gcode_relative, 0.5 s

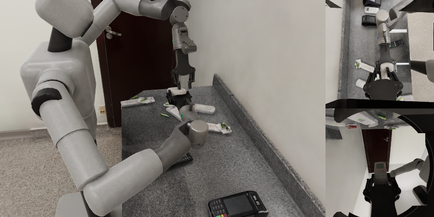R 408 -48 206, -1 100 3, -100 -1 0, 49. L 429 -81 248, 0 -48 -88, -100 1 -1, 34. Camera 190 -812 666, 17 81 -56, 98 -20 1

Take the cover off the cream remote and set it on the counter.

T1 G91 G1 X-1.2 Y1.4 Z-0.9 A0.0 B0.1 C0.2 S29.6
T2 G91 G1 X0.0 Y4.0 Z10.2 A0.0 B0.0 C0.0 S34.3
